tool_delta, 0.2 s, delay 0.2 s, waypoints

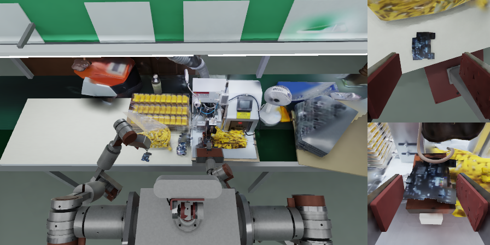R 123 1230 582, 0 49 87, 100 0 0, 51. L -257 1174 528, 16 99 5, 95 -14 -27, 54. Camera 1302, -1 86 51, 100 2 0

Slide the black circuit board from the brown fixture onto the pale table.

R478465455509500495489 L498499502500500500499
